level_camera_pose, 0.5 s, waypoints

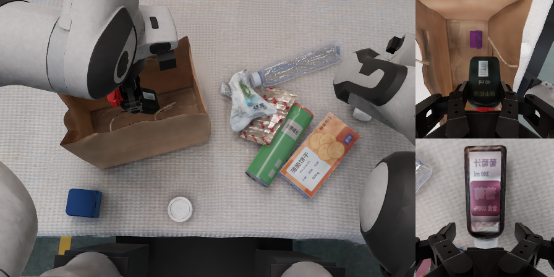R 392 942 298, 1 100 6, 92 2 -39, 85. L -136 718 232, -2 98 -18, 25 -17 -95, 42. Camera 1010, 0 98 21, 100 0 0
R598736324501600506592502461085 L466680308498598482525483405042

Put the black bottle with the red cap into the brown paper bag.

R599741326502600505592500461085 L466717308498598481526483405002
